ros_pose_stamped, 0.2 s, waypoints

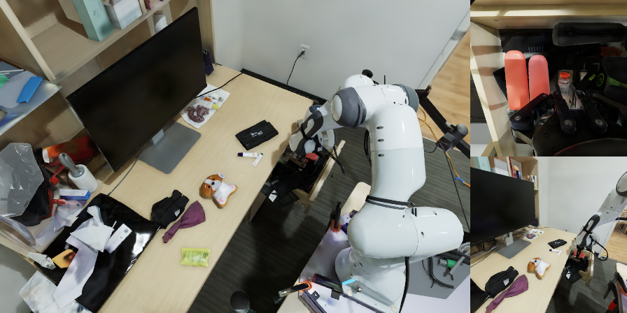R 400 -405 -145, 0 -1 -100, -9 100 -1, 20. Camera 158 441 1056, 35 -45 -82, -79 -61 0
pose: {position: {x: 0.4002, y: -0.4046, z: -0.1447}, orientation: {x: -0.043, y: 0.999, z: -0.004, w: 0.000}}
gripper: {position: 0.0200}

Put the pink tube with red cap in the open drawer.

pose: {position: {x: 0.4007, y: -0.4022, z: -0.1446}, orientation: {x: -0.042, y: 0.999, z: 0.001, w: -0.001}}
gripper: {position: 0.0000}
